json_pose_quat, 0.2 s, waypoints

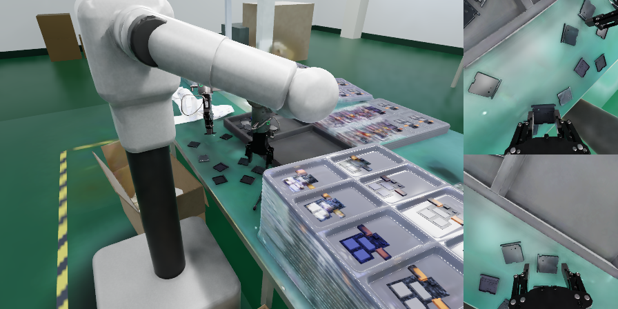R 325 -117 32, 6 11 -99, 56 -82 -6, 56. L 243 108 68, -11 -40 -91, -48 -78 40, 35. Camera -110 -780 545, 38 76 -52, 89 -45 -1
{"right": {"position": [0.325, -0.117, 0.032], "rotation": [0.043, -0.954, -0.293, -0.045], "gripper": 0.056}, "left": {"position": [0.243, 0.108, 0.068], "rotation": [0.213, 0.943, -0.256, -0.003], "gripper": 0.035}}

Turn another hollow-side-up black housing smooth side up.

{"right": {"position": [0.316, -0.113, 0.061], "rotation": [0.121, -0.922, -0.347, -0.121]}, "left": {"position": [0.253, 0.108, 0.112], "rotation": [0.330, 0.922, -0.204, 0.001], "gripper": 0.024}}
